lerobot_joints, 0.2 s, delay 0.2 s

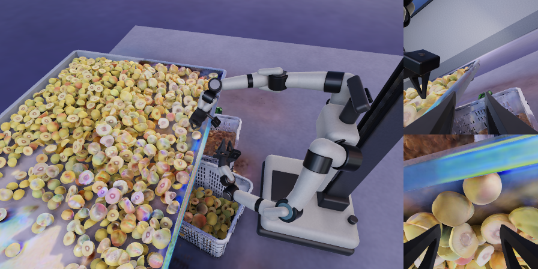R joints -77 6 -60 -33 -52 -52 -51, 611 -100 471, 28 -7 -96, 24 97 0, 66. L joints -16 31 -40 -81 28 -57 -48, 437 -20 460, 8 -95 30, -86 -22 -47, 32. Camera 381 799 1399, 15 -66 -74, -97 -22 1
{"right_j1.pos": -77.1, "right_j2.pos": 5.9, "right_j3.pos": -60.1, "right_j4.pos": -32.5, "right_j5.pos": -52.1, "right_j6.pos": -51.6, "right_j7.pos": -51.4, "right_grip.pos": 73, "left_j1.pos": -16.4, "left_j2.pos": 31.0, "left_j3.pos": -40.3, "left_j4.pos": -80.7, "left_j5.pos": 27.6, "left_j6.pos": -56.8, "left_j7.pos": -48.2, "left_grip.pos": 36}

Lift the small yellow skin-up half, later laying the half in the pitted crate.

{"right_j1.pos": -69.5, "right_j2.pos": 1.3, "right_j3.pos": -41.3, "right_j4.pos": -29.8, "right_j5.pos": -70.1, "right_j6.pos": -56.7, "right_j7.pos": -54.0, "right_grip.pos": 74, "left_j1.pos": -16.4, "left_j2.pos": 31.0, "left_j3.pos": -40.3, "left_j4.pos": -80.7, "left_j5.pos": 27.6, "left_j6.pos": -56.8, "left_j7.pos": -48.2, "left_grip.pos": 36}
